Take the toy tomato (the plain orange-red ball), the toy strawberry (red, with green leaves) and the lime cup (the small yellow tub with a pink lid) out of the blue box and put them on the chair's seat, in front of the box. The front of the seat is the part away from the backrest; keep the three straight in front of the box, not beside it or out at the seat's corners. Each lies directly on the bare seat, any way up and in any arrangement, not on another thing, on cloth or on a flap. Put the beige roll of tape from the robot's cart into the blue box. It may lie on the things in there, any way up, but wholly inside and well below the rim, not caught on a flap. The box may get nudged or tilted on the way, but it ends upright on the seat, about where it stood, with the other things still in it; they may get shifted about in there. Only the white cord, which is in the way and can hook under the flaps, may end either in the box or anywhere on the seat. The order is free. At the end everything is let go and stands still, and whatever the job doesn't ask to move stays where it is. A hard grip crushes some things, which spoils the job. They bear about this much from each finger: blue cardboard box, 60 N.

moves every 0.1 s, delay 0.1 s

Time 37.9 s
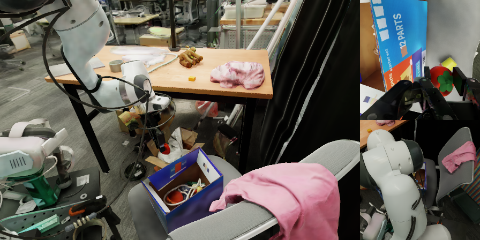C534 R472645406518597481456525586035e428494347

R504543501500519496490
R504541501501518496490
R503545502501518496490
R503548502501519496490
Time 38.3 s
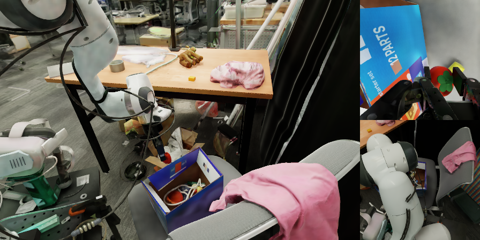C534 R472656405517596477472527592035e429503354

R503547503501518497490
R504549502501514497490
R504550502501510497490
R505548501501507498490
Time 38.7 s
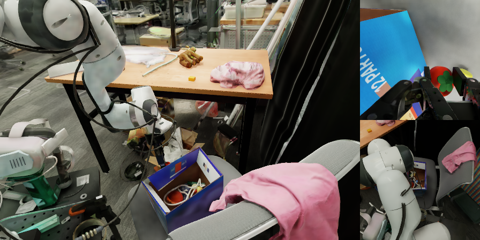C534 R472669405515596475487527595035e431513359

R504539501501505498490
R504533502501503498490
R503527502
R503523503
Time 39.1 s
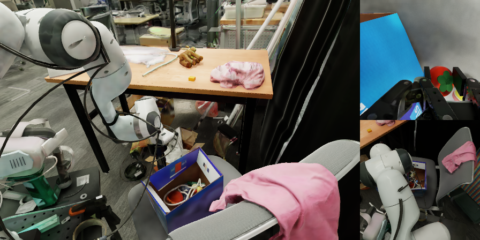C534 R473681404515596475491526596035e433522362

R502520502
R502517502
R502514501
R501513501
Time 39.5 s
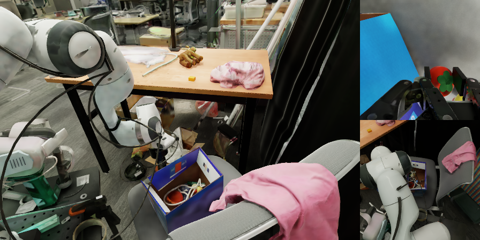C534 R473686405515596475491526596035e433527364

R501512501
R501512501
R501511501
R501508501
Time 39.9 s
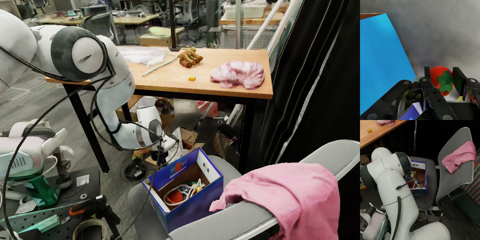C534 R474689405515596475491526596035e433530364

R500506501
R500503501
R500502501
hold
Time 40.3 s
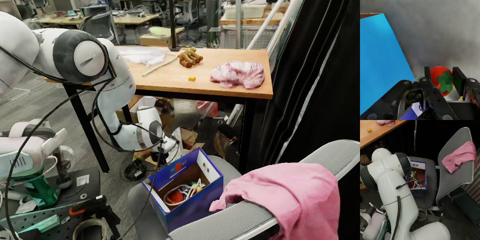C534 R474690405515596475491526596035e433531365

hold
hold
hold
hold
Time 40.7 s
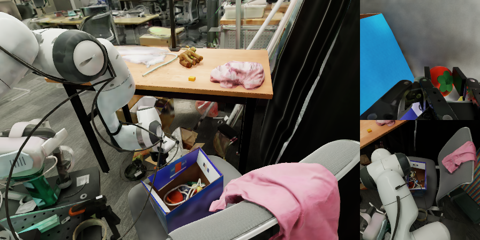C534 R474691405516596475492526596035e433532365

hold
hold
hold
R500501499500500501521
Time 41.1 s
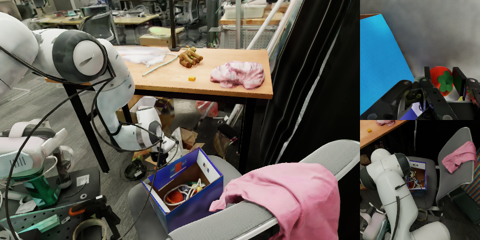C534 R474691405516596475493526596035e433532365

R500500499500500501521
R500500499500500501521
R500500499500500500515
R500500500500500500506
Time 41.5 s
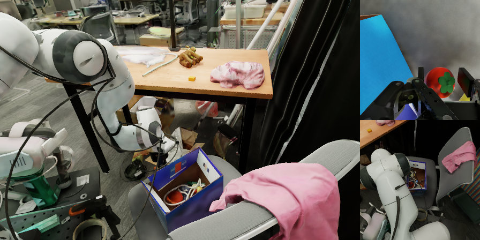C534 R474691405516596475493526596053e433532365

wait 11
R499481502500502500500
R498462503501504499500
R499461501501511496500
R498464495501518494500
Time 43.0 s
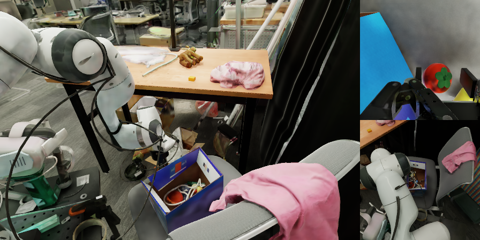C534 R475688407517596477495525597056e432530365

R497475487500522493500
R496485483500524492500
R496491482500525492505
R497493484500525491505
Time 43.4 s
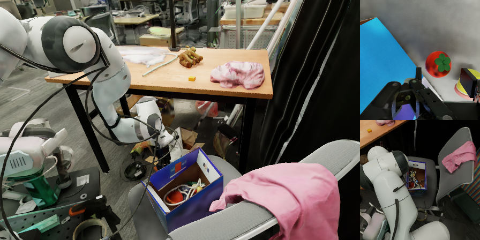C534 R476683406518595476517521596056e430526365

R498494486501525491506
R499495487501525491500
R500497488502525491500
R500498488502525491500
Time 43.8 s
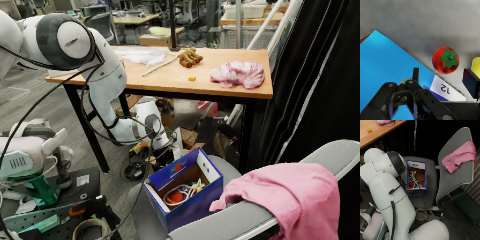C534 R477683404520594473542517589063e426526367

R501500488502525491500
R501501488502525491500
R501503488502525491505
R502504487502525490505
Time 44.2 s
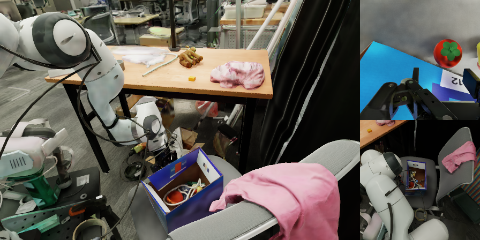C534 R478683401520593471564510576063e423526369

R503507485501524491500
R505511483501523492500
R505511479501515494500
R506510476500507496500
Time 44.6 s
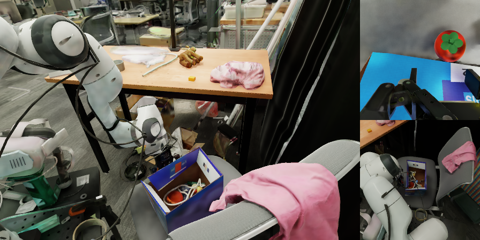C534 R479685397520592468580503559068e421528370

R505507475500501498500
R502503476500498499500
R500500476500496499500
R500499479499496499500
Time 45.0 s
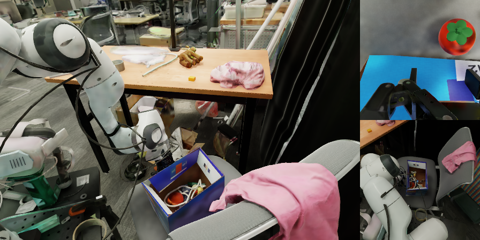C534 R481687393522593469582500557068e422530370

R499497479498495500500
R499496480498495500500
R500495480498494500500
R500495479497493500500
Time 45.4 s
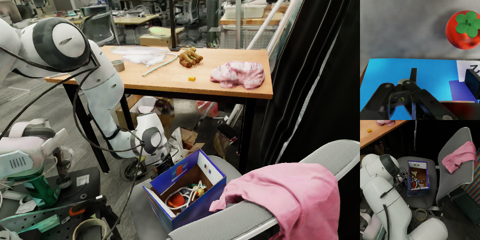C534 R482688390523593470582498557068e421530370

R500494478497493500500
R500494480497494501500
R499493484497495501500
R499493487497495501500
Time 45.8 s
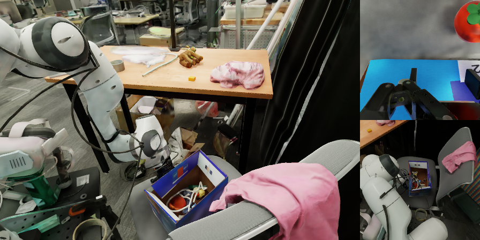C534 R482689387524593470580498559068e421530370

R498493489498495501500
R498493490498496501500
R498493490498496501500
R499493491498497501500
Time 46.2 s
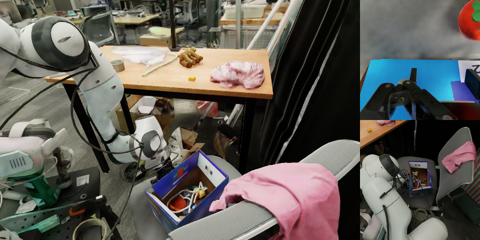C534 R482689386524592470579499561068e421529370

R499493494
R499494498
R499496501
R499498502
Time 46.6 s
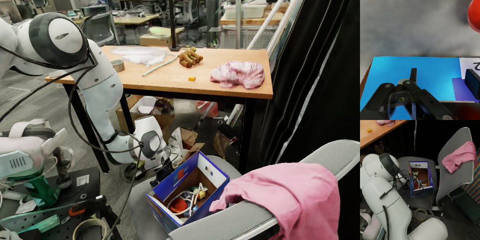C534 R482687383524592469578501563068e421528370

R500500502
R500502502
R499502502
R499502502
R500502502
R500502502
R500502502
R500502501
R500502501
R495479508
R490457515501502501500
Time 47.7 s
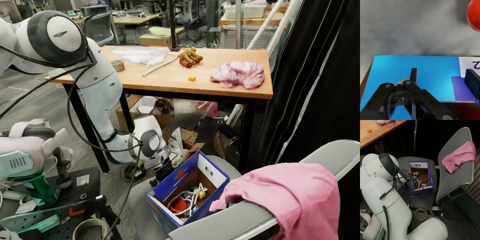C534 R481686384524592470578500563068e421526370

R489434514505505504500
R489416508509508507500
R489408498512511511500
R488430492510509510500
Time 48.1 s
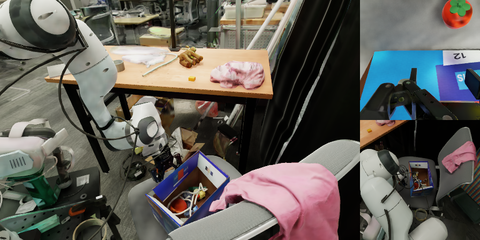C534 R481672390523594474580497561068e420515366

R488430489511509512500
R490431485513510513500
R492426483516511515500
R503428471519513516500
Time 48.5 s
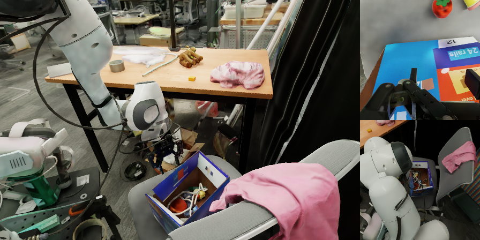C534 R481653389512598483585498553068e424497352

R512434459520513517500
R517453451518512515500
R519471449516510512500
R516486455513508510500
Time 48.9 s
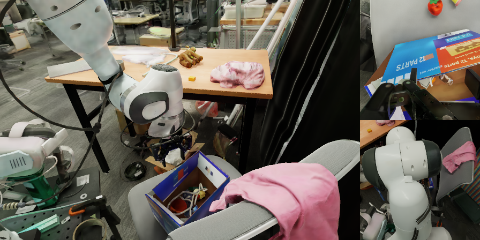C534 R487636379497600501591503541068e430484332

R509494468510506508500
R507498476508505506500
R506498482508504505500
R506499484507504505500
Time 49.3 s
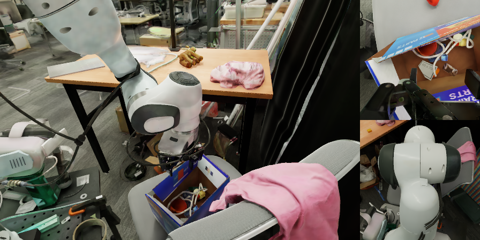C534 R492634367490599511593505536068e434482322

R506499484506503505500
R506499486505503504500
R506499490505503504500
R505500493505503503500
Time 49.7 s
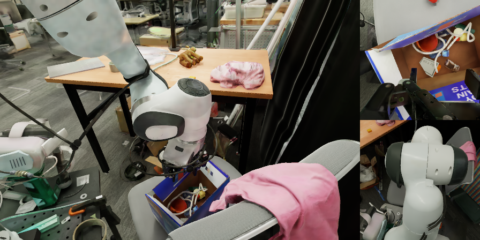C534 R495634362488598515594507533068e436482318

R505500495505502503500
R506500495504502503500
R506501495504502503500
R506501497504502503500
